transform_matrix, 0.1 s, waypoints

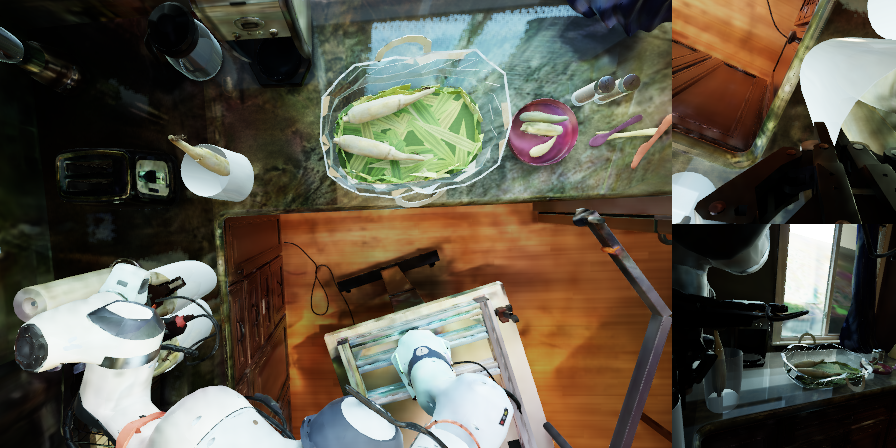R 442 556 380, 0 2 -100, -16 99 2, 5. Camera 490 51 1066, -4 9 -100, -31 -95 -7
matrix: -0.987 -0.159 -0.005 0.442 -0.159 0.987 0.022 0.556 0.001 0.022 -1.000 0.380; gripper: 0.005

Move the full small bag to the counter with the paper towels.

matrix: -0.980 -0.199 -0.005 0.446 -0.199 0.980 0.024 0.579 0.000 0.024 -1.000 0.370; gripper: 0.000
